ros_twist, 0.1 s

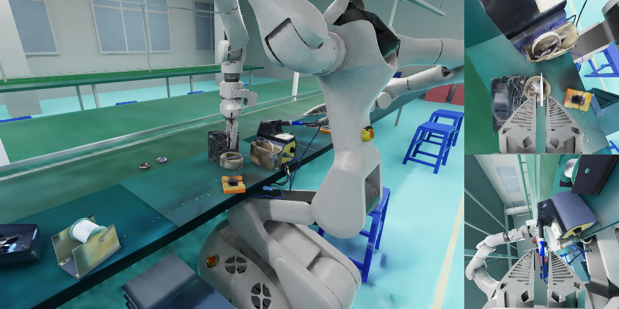R 152 -160 189, 47 86 -17, -28 -4 -96, 35. L 340 80 104, 0 1 -100, -88 47 0, 23. Camera -287 745 462, 62 -67 -40, -73 -69 1

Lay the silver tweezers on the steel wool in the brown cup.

right_twist: {linear: {x: 0.000, y: 0.000, z: 0.000}, angular: {x: 0.00, y: 0.00, z: 0.00}}
right_gripper: {position: 0.036}
left_twist: {linear: {x: 0.000, y: 0.000, z: 0.000}, angular: {x: 0.00, y: 0.00, z: 0.00}}
left_gripper: {position: 0.024}
